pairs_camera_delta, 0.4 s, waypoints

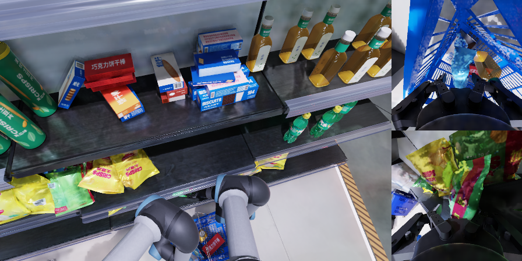R -51 378 1368, -83 4 55, 51 -36 78, 85. L -47 706 1291, 36 72 59, 60 -66 45, 68. Camera 1631, 0 -53 -85

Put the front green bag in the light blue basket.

R: position x=-5 y=+3 z=-15 rotation rx=+0.6 ry=+0.3 rz=+0.2 grip=-24 | L: position x=-10 y=-46 z=-74 rotation rx=+0.2 ry=+0.1 rz=+0.0 grip=+1
